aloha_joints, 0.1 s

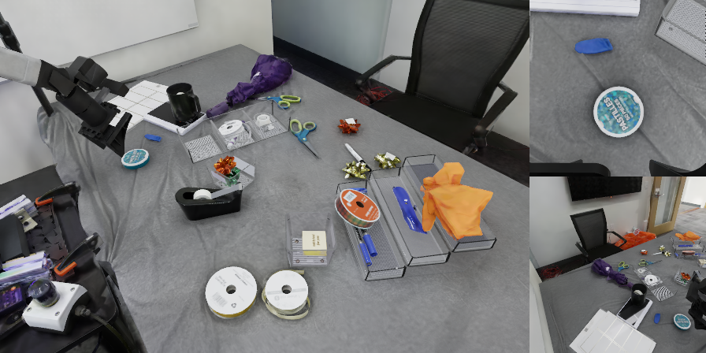R joints 22 100 60 -25 0 0, 329 132 83, 38 15 -91, 38 -93 0, 74. Camera 265 -733 624, 40 63 -67, 81 -58 -6
[0.382, 1.754, 1.046, -0.433, 0.001, -0.006, 1.00]

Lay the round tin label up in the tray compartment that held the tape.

[0.374, 1.914, 1.031, -0.264, -0.001, -0.014, 1.00]
